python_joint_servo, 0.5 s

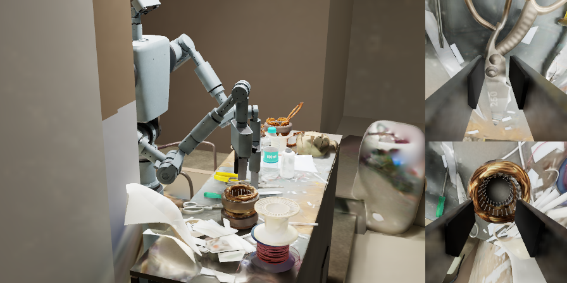R joints 145 -101 -95 -83 -3 139 -20, 480 -180 191, -1 0 -100, 49 -87 0, 50. L joints -129 -99 157 -81 -32 105 95, 472 53 46, 1 4 -100, -25 97 3, 31. Camera 948 -1737 902, -32 88 -34, 94 34 0
right.servo_j([2.525, -1.763, -1.659, -1.450, -0.059, 2.419, -0.355])
right.gripper.move(0.050)
left.servo_j([-2.246, -1.720, 2.740, -1.414, -0.550, 1.830, 1.662])
left.gripper.move(0.031)

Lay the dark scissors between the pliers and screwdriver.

right.gripper.move(0.049)
left.servo_j([-2.015, -1.731, 2.786, -1.625, -0.382, 1.914, 1.659])
left.gripper.move(0.016)
